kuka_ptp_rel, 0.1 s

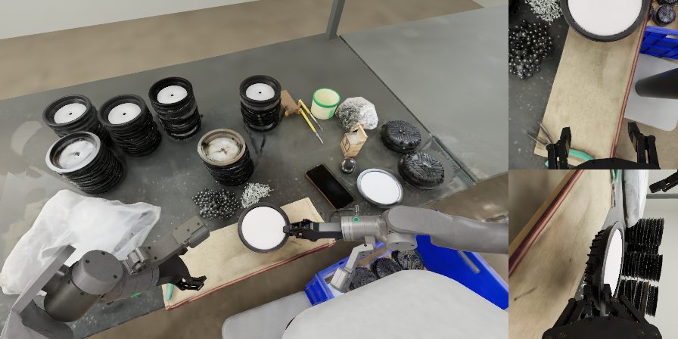R joints 69 84 -104 -133 -30 -7 0, 310 -65 79, 40 81 -42, 19 38 91, 14. L joints -117 87 109 -135 -59 61 -44, 291 183 121, 17 -42 -89, -93 -37 0, 72. Camera 129 86 714, 52 -17 -84, -31 -95 0

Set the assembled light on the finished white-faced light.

R: PTP_REL {A1 0.27, A2 3.84, A3 0.42, A4 1.32, A5 -0.29, A6 -4.15, A7 -1.46}
R: GRIP(0.0)
